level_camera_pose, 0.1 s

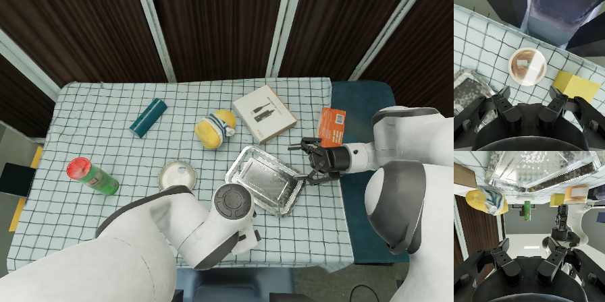R 190 685 262, -100 0 -7, 7 0 -100, 85. L 5 771 95, -1 100 0, -93 0 -36, 85. Camera 847, -1 92 40, 100 1 0
R547671315400500493507500400085 L501693274499600500407500464085

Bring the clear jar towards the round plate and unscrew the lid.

L504696270500600499407500464085
